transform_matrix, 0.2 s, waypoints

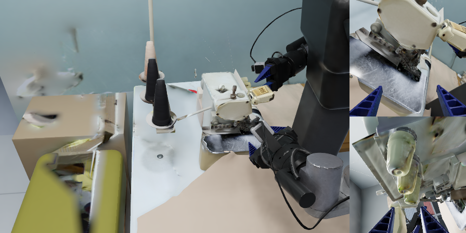R 196 -27 199, 78 61 -9, -23 15 -96, 34. L 226 227 186, 26 -92 -29, -74 -38 55, 70. Camera 438 896 772, 4 -79 -62, -100 -5 0
right matrix: 0.578 -0.229 0.783 0.196 -0.775 0.146 0.615 -0.027 -0.255 -0.962 -0.093 0.199; gripper: 0.034
left matrix: 0.617 -0.744 0.257 0.226 -0.076 -0.382 -0.921 0.227 0.783 0.549 -0.292 0.186; gripper: 0.070

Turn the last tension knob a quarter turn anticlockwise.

right matrix: 0.506 -0.400 0.764 0.195 -0.654 0.399 0.642 -0.017 -0.562 -0.825 -0.060 0.199; gripper: 0.033
left matrix: 0.617 -0.744 0.257 0.226 -0.076 -0.382 -0.921 0.227 0.783 0.548 -0.293 0.186
